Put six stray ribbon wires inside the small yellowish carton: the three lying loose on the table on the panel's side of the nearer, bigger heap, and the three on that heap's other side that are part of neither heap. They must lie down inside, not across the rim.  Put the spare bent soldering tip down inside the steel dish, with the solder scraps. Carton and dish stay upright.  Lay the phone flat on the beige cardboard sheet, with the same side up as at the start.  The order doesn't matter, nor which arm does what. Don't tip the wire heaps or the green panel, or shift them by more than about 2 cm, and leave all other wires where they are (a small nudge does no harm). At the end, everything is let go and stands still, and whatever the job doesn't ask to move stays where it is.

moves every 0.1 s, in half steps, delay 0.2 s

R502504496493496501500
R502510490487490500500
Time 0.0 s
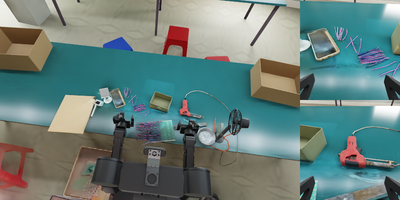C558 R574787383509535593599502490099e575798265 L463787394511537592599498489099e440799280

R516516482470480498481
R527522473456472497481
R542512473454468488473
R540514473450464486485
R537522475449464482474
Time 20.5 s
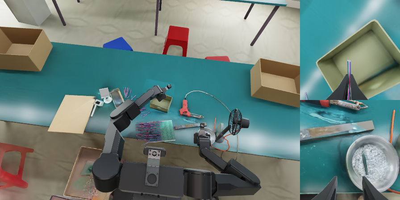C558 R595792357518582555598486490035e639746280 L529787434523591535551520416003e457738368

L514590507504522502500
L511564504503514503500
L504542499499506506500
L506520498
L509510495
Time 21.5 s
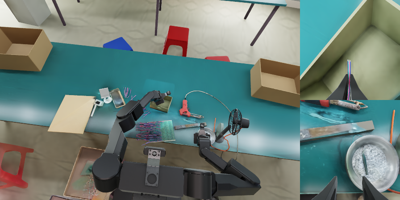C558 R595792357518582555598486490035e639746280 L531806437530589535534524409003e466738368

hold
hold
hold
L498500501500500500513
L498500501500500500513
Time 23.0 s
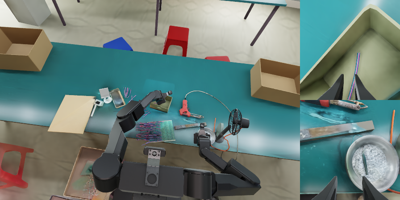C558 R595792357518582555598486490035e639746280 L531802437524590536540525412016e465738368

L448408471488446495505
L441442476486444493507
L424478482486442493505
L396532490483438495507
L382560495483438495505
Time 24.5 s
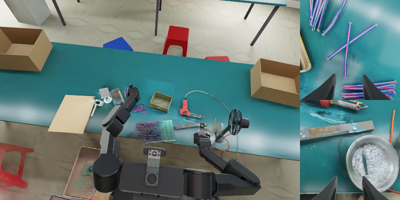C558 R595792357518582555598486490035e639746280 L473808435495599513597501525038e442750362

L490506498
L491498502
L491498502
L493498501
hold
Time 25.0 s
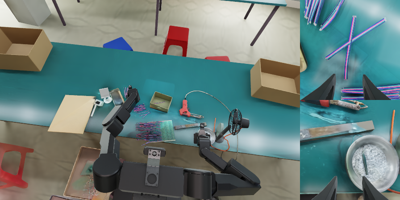C558 R595792357518582555598486490035e639746280 L473811433496599510596501528038e442750362

hold
hold
hold
L496500501
L496500501
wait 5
L499504498
L496510498
L496510498
L496516495499502498500
L492520494
L491518492
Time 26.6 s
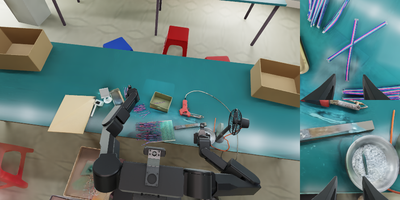C558 R595792357518582555598486490035e639746280 L473811434497599511596500528038e442750362

L494524489
L497526490e501498502
L500528490e504496502
L492522494
L493520495
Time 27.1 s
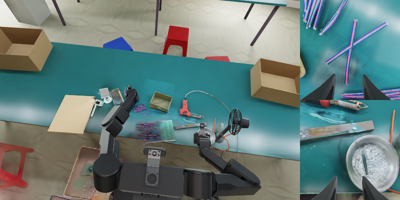C558 R595792357518582555598486490035e639746280 L473814434499599511596498527038e441750362

L501520494
L502522493
L500500500500500500500
L500500500
L506502498
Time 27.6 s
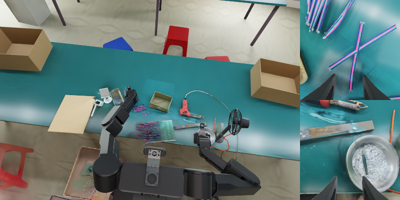C558 R595792357518582555598486490035e639746280 L471815434497599512596500527038e441750362

L506504498
L505508496500502500468
L505510496500502500468
L505510496499500498480
L506508495
L505482493
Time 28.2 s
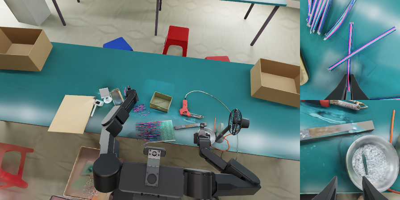C558 R595792357518582555598486490035e639746280 L471815435497599513596500527004e441750362

L505454493
L504458502
L506474508504506502500
L510496500
L506504495
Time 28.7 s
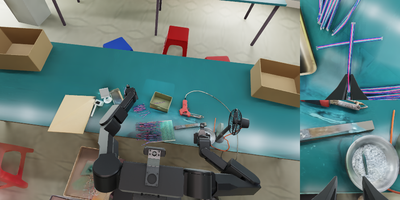C558 R595792357518582555598486490035e639746280 L470809434498599511596499529004e439748362

L506506495
L506506495
L507504496
L506502498
L506502498
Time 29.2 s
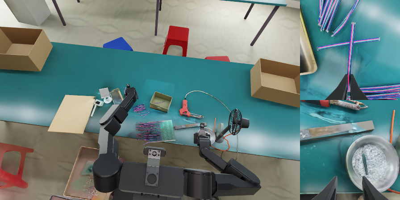C558 R595792357518582555598486490035e639746280 L470809435497599512596499528004e439747363

L506502498
L504502499
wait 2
L506496498498506501500
L515492496497514503500
L539472497497534505500
L560456497496550508500
L573436505499562511500
L582430505500566513500e527436530
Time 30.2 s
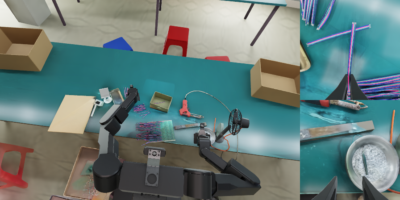C558 R595792357518582555598486490035e639746280 L475808432496600507599504511004e440746364

L591434501501568514500e537434529
L594436495501568514500
L591440495503568513500
L589442495503568513500
L584448498506566513500
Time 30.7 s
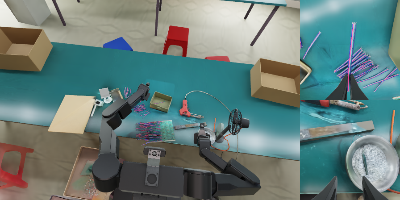C558 R595792357518582555598486490035e639746280 L493795431488599510587515454004e446733369

L579452502509564514500e552436517
L569474505509562511500e551442512
L557490510510560512500
L544518516512558511500
L542536517512560511500
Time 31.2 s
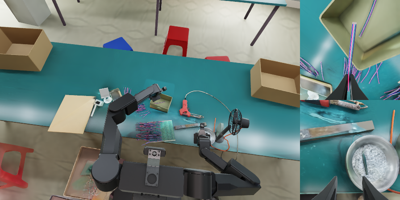C558 R595792357518582555598486490035e639746280 L512786430487596523542527413004e457722372

L535554521512558511500
L532564526513558510500
L526568525512554508500
L519566523511550507500
L511548517508532504500
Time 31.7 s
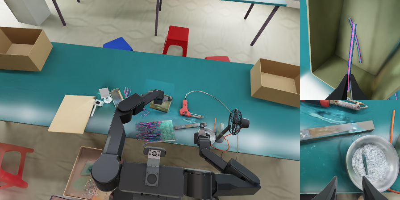C558 R595792357518582555598486490035e639746280 L523799434499592539485539409004e469721371

L504534507504516505500
L502514506503506500500
L504500505
hold
L504500499
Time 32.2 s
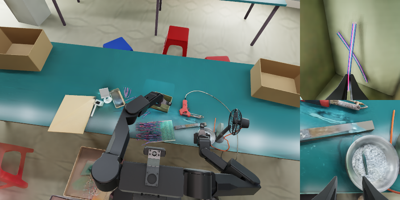C558 R595792357518582555598486490035e639746280 L525807436505590544464543417004e478723370

hold
hold
L503500500500500500512
L503500500500500500512
L503500500500500500509
hold
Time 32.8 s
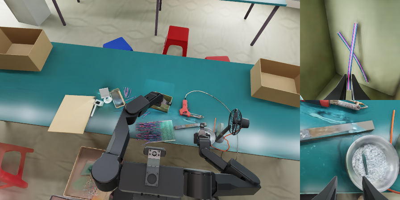C558 R595792357518582555598486490035e639746280 L525807436505590544464543417010e479723370

hold
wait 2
L495488497496494498500
L491476495495488497500
L475438492488472489505
L454406488482458484505
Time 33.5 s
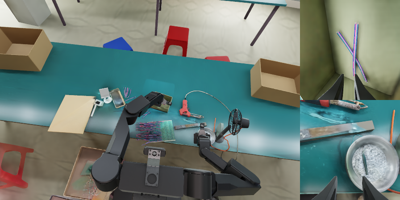C558 R595792357518582555598486490035e639746280 L526807436504590543467542415015e477722370

L422398509484450477508
L413414514483446473505
L396470512482448471507
L386510516486450470505e385542486
L372544517486450470507e391558478
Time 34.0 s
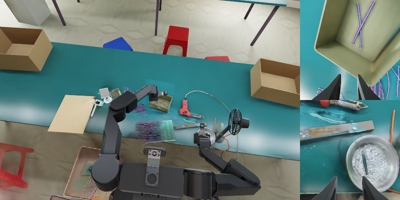C558 R595792357518582555598486490035e639746280 L512790434505596529511528405023e456720372

L369556517486450470505
L375550524492450471507
L374544533496448470505
L386546528498454476500
L400552523499462483500
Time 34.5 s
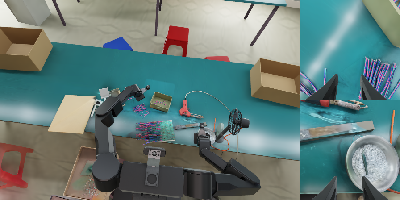C558 R595792357518582555598486490035e639746280 L487800439520595524553510416033e435730368

L442536514500476487500
L462520510499486493500
L476502509500492497500
L484496508
L491494505
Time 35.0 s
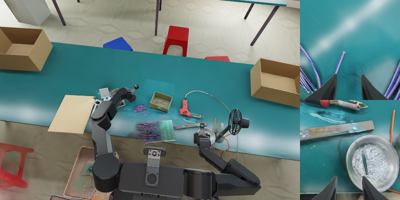C558 R595792357518582555598486490035e639746280 L473810442526593528571502429034e430736365

L490494503
L488494505
L493494504
L494494502
L494496502
L494496502
L494496502
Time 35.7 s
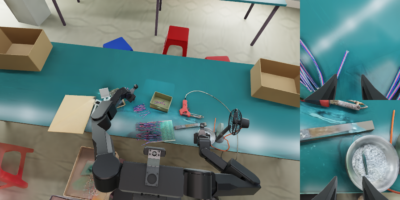C558 R595792357518582555598486490035e639746280 L472810443526592528572501430034e429736365

L494496502
L496498501
hold
hold
hold
hold
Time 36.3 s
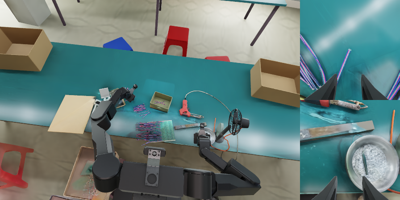C558 R595792357518582555598486490035e639746280 L471810443526592528572501431034e429736365

L498504501
L494510502
L494512502
L493516504
L497518503
L497516503
L509516498
L516518497
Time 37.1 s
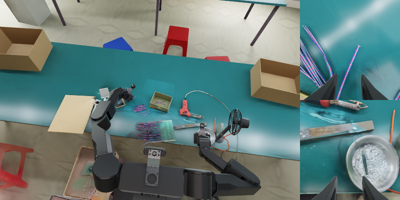C558 R595792357518582555598486490035e639746280 L467812444526592529573500432034e429736365

L516520495
L513524494
L512524493
L512528493
L514526491
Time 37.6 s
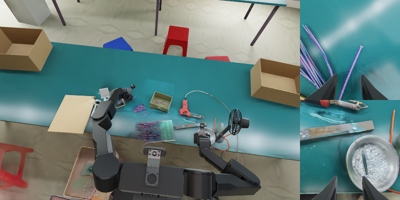C558 R595792357518582555598486490035e639746280 L467813445527592530574501432034e431736365

L512526493
L500500500500500500500
L500500500
hold
L509502498
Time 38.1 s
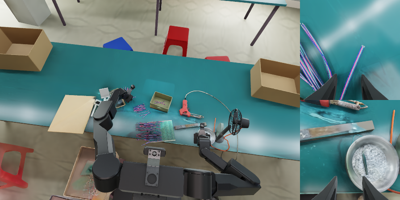C558 R595792357518582555598486490035e639746280 L467815445527592530574501432034e432737365

L513504494
L518504490
L529506482
L532506476
L534506472
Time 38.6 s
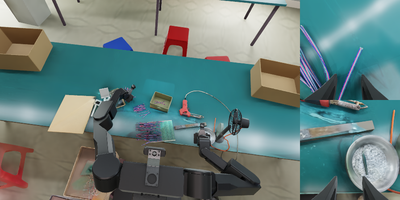C558 R595792357518582555598486490035e639746280 L468814445526592530574501433034e432737365

L541506471
L528494477499510498500
L510482481499512498500
L481480490498510501500
L469484494498510501500
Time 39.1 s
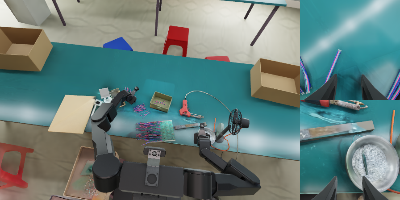C558 R595792357518582555598486490035e639746280 L474814440527592529572501431034e428739363

L473484499498508501500
L480484504501506502500
L477490503500504503500
L474498500
L474498503501502504500
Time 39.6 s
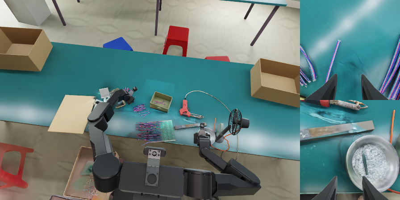C558 R595792357518582555598486490035e639746280 L470811438529592525566499425034e424737362

L474498500500504503500
L474498503
L478498505
L485500504
L490500503
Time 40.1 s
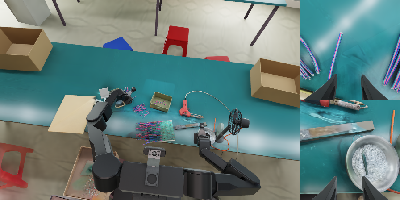C558 R595792357518582555598486490035e639746280 L467811437530593523564499423034e423736362

L493500504
L493500504
L493500504
L495498504
L497498503
hold
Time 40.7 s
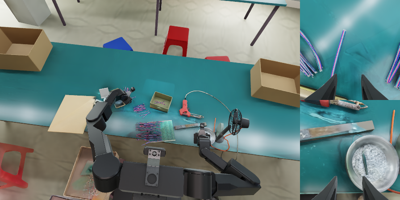C558 R595792357518582555598486490035e639746280 L466811437529593524564499423034e423736362

hold
hold
L491506505
L484514508499496496500
L485516513499494498500
L493514514
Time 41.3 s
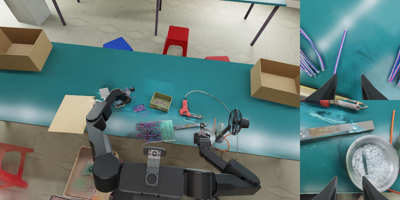C558 R595792357518582555598486490035e639746280 L464811438529592524564499423034e423735362

L515512509
L522510508
L517512502
L514512501
L517508499
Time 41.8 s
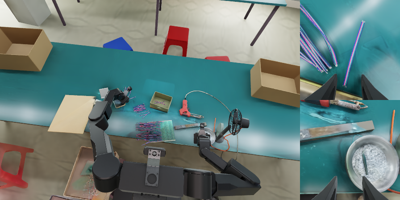C558 R595792357518582555598486490035e639746280 L460814441529593525566499425034e426735364

L519508498
L520510496499502498471
L520510496499502498471
L522510495499504498483
L526508494
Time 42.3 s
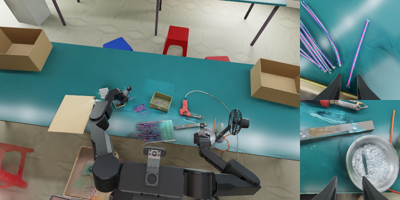C558 R595792357518582555598486490035e639746280 L458815441529592525567499426014e427735364

L525480490
L524448488
L524452488502504493506
L500474497
L499492498
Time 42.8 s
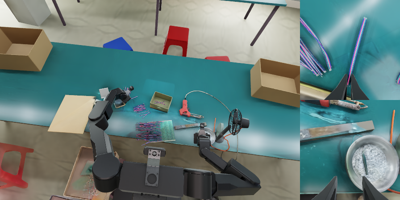C558 R595792357518582555598486490035e639746280 L463811440528593524566499425005e426735364

L502492499
L502494499
L502492499
L496496498
L494498499
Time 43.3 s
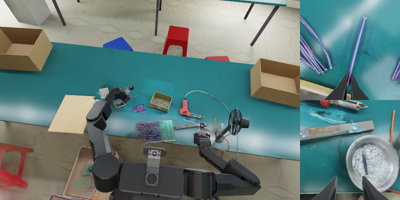C558 R595792357518582555598486490035e639746280 L464809440529592524565499424005e423734363

L496498501
hold
hold
L507488496500502503500
L515476496500504503500
L554450490504516507500
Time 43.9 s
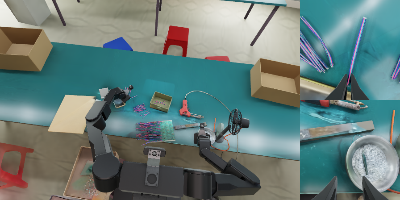C558 R595792357518582555598486490035e639746280 L463809439529593524566499425005e422734363

L586428489506522513500
L625414488510530515500
L641420486510532515500
L656432479508534516500
L660436475511534517500e581488529
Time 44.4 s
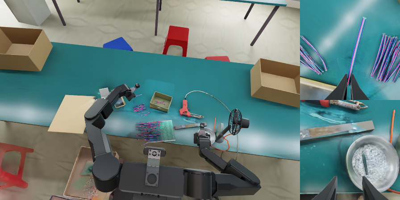C558 R595792357518582555598486490035e639746280 L475796437522595523558507419005e423729364

L650442481513534515500e587488527
L648452482512532511500
L627488494513530515500
L605520502514528517500
L566566511511520517500
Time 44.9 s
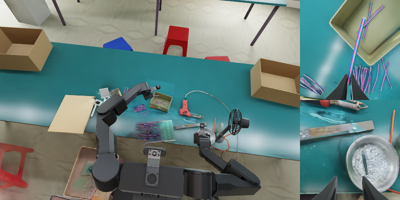C558 R595792357518582555598486490035e639746280 L509783432516595527533520408005e441726370

L543588514510518515500
L529594513506514513500
L528596508505512512500
L518568506505508512500
L510544502502504509500
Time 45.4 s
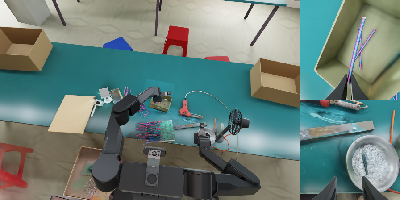C558 R595792357518582555598486490035e639746280 L524796435514593534512533406005e462726372

L501520504
L497510503
L503508497
L506506498
L505506496
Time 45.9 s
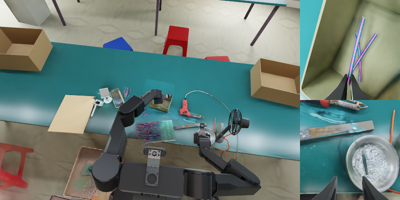C558 R595792357518582555598486490035e639746280 L526803436512593535509534406005e470727370

L506506498
L509504495
L505504496
L500504497
hold
hold
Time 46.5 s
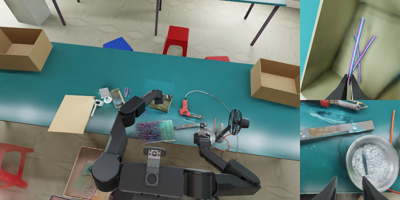C558 R595792357518582555598486490035e639746280 L527804436511593535508534406005e471727370

hold
hold
L500500500500500500514
L498500501500500500512
L498500501500500500508
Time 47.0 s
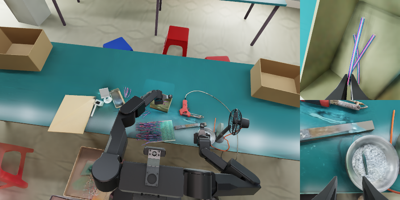C558 R595792357518582555598486490035e639746280 L526804436511593535508534406006e471728370

hold
hold
hold
L496488495498498501500
L492476491497498500500
L488438473491498492500
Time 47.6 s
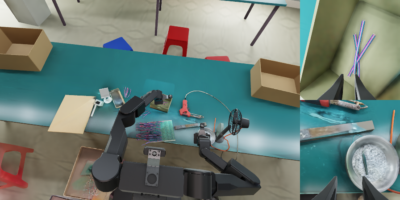C558 R595792357518582555598486490035e639746280 L526804436510593535507534406015e469728370

L467408465487492490500
L442412457486492486500
L436426441483494483500
L426486429483494486505
L419536427484496487505
